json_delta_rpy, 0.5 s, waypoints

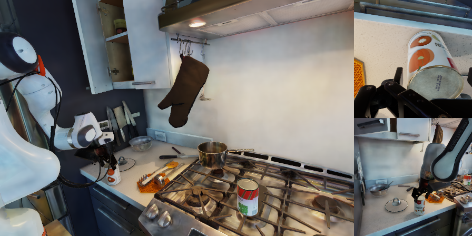R 417 289 100, 24 6 -97, -17 99 2, 88. Camera -9 -575 573, 75 61 -25, 61 -79 -9

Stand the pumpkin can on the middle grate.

{"arm": {"position": {"x": 14.8, "y": 1.2, "z": -9.2}, "rotation": {"roll": -1.1, "pitch": -0.4, "yaw": 0.5}}}
